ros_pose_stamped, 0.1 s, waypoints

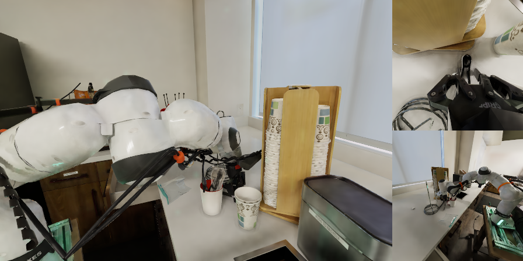R 682 -74 13, 3 -22 -97, -95 -30 4, 47. Camera 144 -561 511, 55 80 -26, 82 -58 -5
pose: {position: {x: 0.6824, y: -0.0736, z: 0.0131}, orientation: {x: 0.802, y: -0.586, z: 0.079, w: 0.082}}
gripper: {position: 0.0470}

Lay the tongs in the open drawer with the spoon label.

pose: {position: {x: 0.6900, y: -0.0730, z: 0.0097}, orientation: {x: 0.798, y: -0.591, z: 0.094, w: 0.071}}
gripper: {position: 0.0474}
